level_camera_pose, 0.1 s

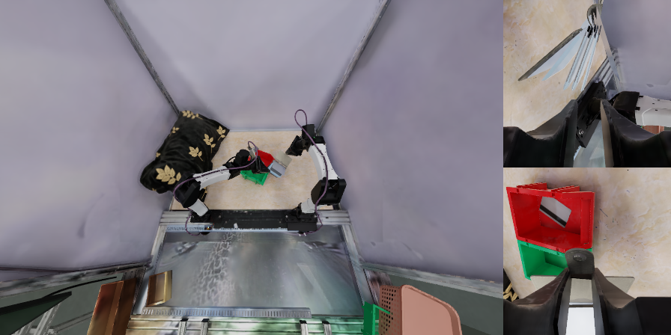R 211 745 527, -25 82 51, 80 47 -37, 19. L 68 770 408, 89 38 24, 43 -86 -28, 21. Camera 972, -3 87 49, 100 4 0
R553686382475582551580547463019 L517693352589538524543414472021

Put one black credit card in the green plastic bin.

R553686382475582551580547463009 L518694351589539524544414476022
